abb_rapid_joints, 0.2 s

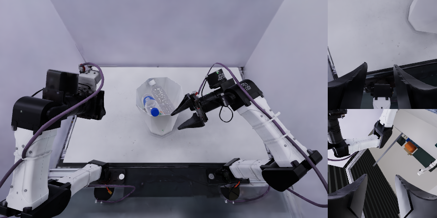R joints 30 76 88 -69 -67 83, 120 -35 401, -29 90 -33, -64 -43 -63, 48. L joints -14 63 97 -85 -1 -1, 192 261 344, 63 -13 -77, -21 -98 -1, 47. Camera -111 9 854, 51 0 -86, 0 -100 0
T_ROB_R: MoveAbsJ [30.5,76.5,87.6,-69.0,-67.3,82.7], vmax, fine, tool0;
T_ROB_R: g_MoveTo 48.5;
T_ROB_L: MoveAbsJ [-13.5,62.8,97.3,-84.8,-0.6,-0.6], vmax, fine, tool0;
T_ROB_L: g_MoveTo 46.9;

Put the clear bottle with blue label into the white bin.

Stop;
